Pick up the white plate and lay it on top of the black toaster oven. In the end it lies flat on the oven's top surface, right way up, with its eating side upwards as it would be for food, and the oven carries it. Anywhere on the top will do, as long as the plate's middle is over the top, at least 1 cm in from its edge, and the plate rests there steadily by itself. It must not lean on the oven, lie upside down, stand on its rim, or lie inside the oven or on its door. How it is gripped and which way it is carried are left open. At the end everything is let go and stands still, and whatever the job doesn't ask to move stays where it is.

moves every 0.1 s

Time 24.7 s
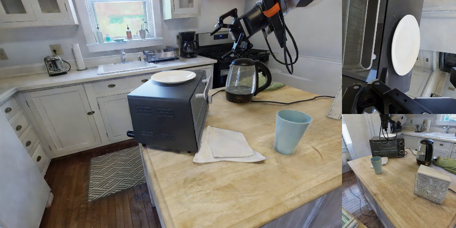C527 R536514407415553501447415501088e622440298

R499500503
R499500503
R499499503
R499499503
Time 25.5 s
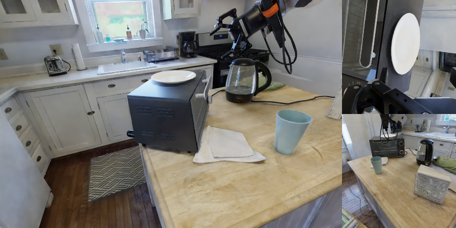C527 R536514408415553501447415501088e622441298

hold
hold
hold
hold
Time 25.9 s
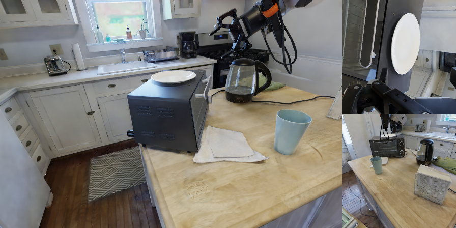C527 R536514408415553501447415501088e622441298

hold
hold
hold
hold
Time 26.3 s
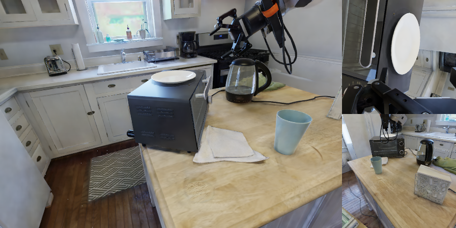C527 R536514408415553501447415501088e622441298

hold
hold
hold
hold
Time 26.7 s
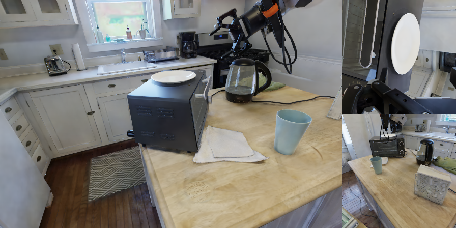C527 R536514408415553501447415501088e622441298

done
